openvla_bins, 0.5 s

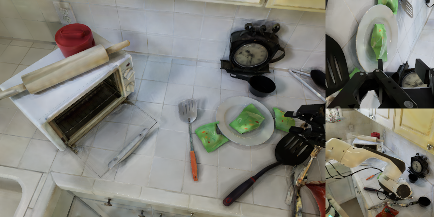R 391 41 735, -57 -11 82, -45 -79 -41, 56. Camera 786, -1 -55 -84

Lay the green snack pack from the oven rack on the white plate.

done
